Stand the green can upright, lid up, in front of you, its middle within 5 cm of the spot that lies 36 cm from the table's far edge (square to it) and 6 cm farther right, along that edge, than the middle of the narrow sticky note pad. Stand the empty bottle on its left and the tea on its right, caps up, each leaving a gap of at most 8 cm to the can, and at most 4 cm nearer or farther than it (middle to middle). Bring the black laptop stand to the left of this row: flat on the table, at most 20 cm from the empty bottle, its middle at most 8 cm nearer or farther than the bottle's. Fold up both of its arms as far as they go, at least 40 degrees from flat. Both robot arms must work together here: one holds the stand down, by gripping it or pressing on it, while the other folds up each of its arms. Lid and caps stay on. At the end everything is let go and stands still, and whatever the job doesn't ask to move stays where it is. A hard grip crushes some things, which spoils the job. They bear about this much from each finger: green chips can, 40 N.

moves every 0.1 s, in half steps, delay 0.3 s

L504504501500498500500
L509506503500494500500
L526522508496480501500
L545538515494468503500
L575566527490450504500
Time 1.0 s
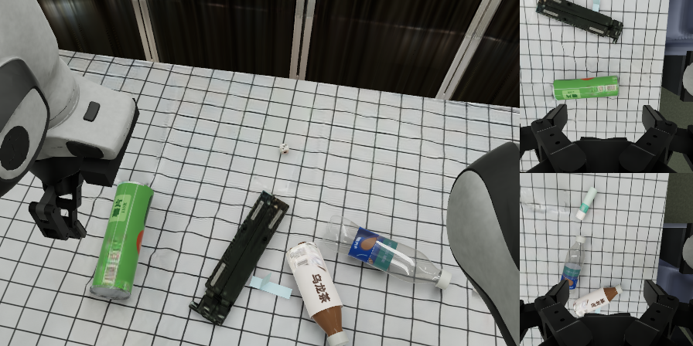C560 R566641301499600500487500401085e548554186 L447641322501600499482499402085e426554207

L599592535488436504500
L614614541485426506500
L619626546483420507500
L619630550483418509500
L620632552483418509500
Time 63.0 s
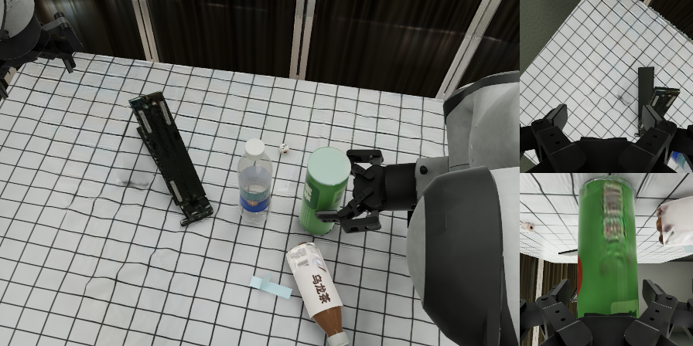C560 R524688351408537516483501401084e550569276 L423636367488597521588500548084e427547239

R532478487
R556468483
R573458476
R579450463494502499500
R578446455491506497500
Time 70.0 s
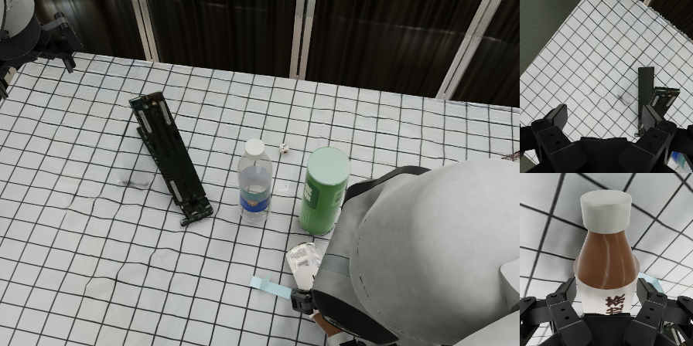C560 R523710316465585538408476470070e538556253 L423636367488597521588500548084e427547239

R502486498500500500460
R502476498500500500460
R502448498
R502418498
R500404498
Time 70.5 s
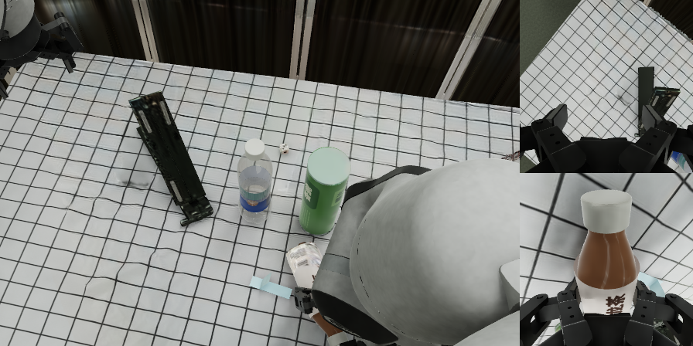C560 R522710316465585539408476470053e538556253 L423636367488597521588500548084e427547239

R498400498
R497420492
R500446486
R501466484
R503478483
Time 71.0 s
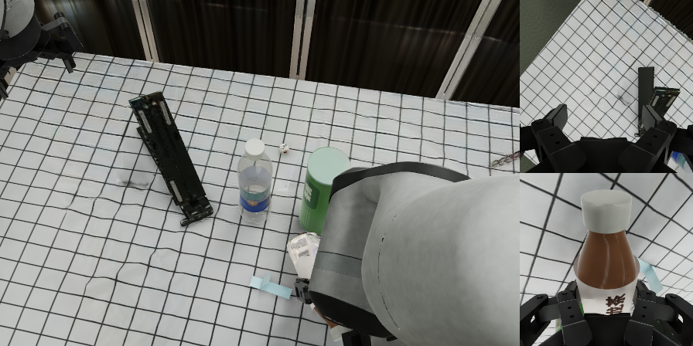C560 R523703318466586538408477469053e541553248 L423636367488597521588500548084e427547239

R502482486
R502482489
R501480492
R499482494
R497486496
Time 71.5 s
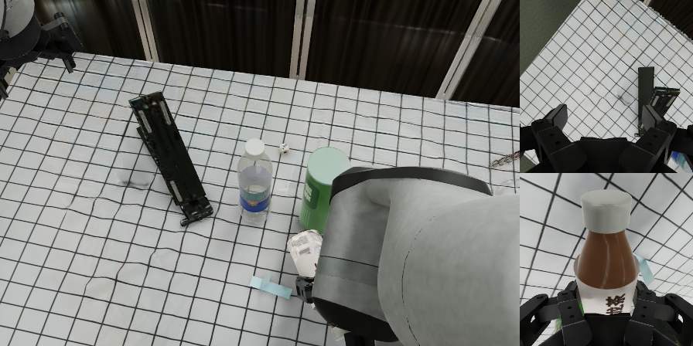C560 R523699317465586538408477469053e544551243 L423636367488597521588500548084e427547239

R497492496
hold
R500504500
R500508500
R498508502
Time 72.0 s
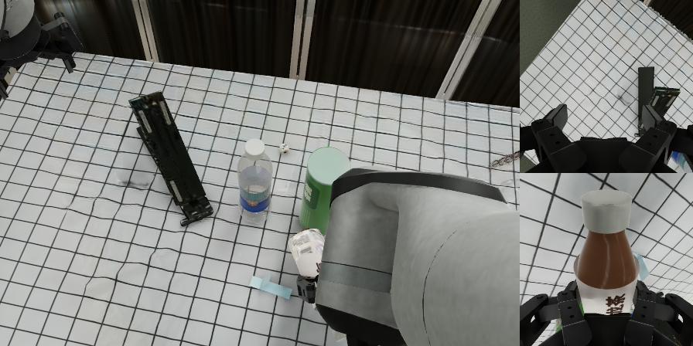C560 R523696316465585539408475470053e546550240 L423636367488597521588500548084e427547239

R498506502
R498506502
R498506502
R498506502
R498506502
R498506502
R498506502
R498506502
R498506502
R499506504
R501504504
R501502506
R501500504
hold
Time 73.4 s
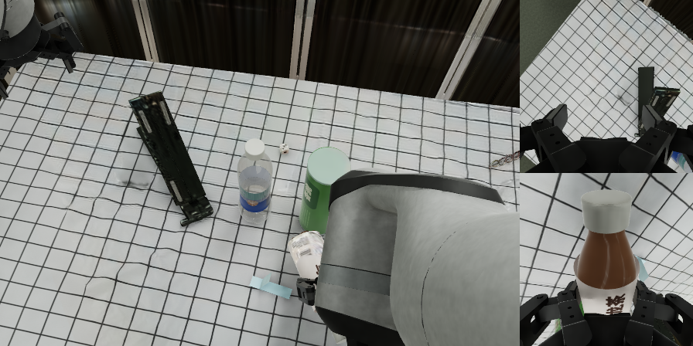C560 R523696315465585538408476470053e546550240 L423636367488597521588500548084e427547239

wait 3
R504496499500502502490
R506492499501502504490
R523480492498510512490
R540468486496516523490
R571450477490530542490
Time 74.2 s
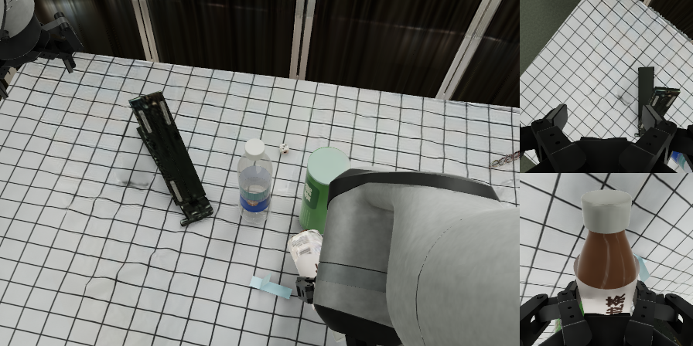C560 R522696316465585538408476470053e546550240 L423636367488597521588500548084e427547239

R596432467487540559490
R614420466477550574490
R618412467473556583490
R606416481461558585490
R593426498453556584490
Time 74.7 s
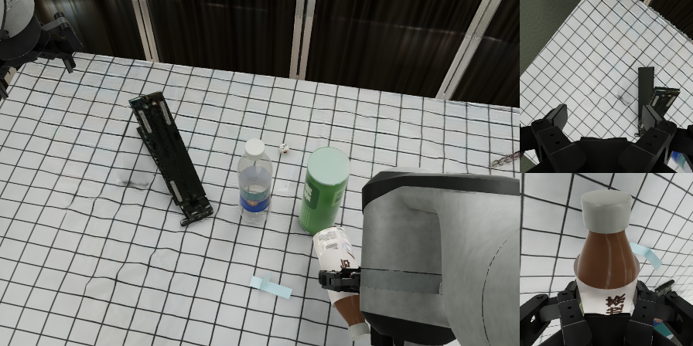C560 R534694316458583536409459488053e552549237 L423636367488597521588500548084e427547239

R576440520439548576490
R567456542428542570490
R563476563414534560490
R558496574405526553490
R552514585398520544490
